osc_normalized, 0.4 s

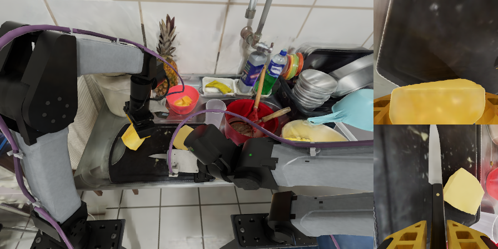R 183 -41 77, 57 34 -75, 80 -3 60, 16. L 301 134 75, -9 19 -98, -86 -51 -2, 62. Camera -80 7 532, 66 -6 -75, -5 -100 4

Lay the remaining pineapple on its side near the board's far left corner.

[0.019, 0.103, -0.037, 0.224, 0.395, 0.063, 0.73, 0.042, -0.058, -0.151, 0.001, 0.000, 0.004, -0.25]
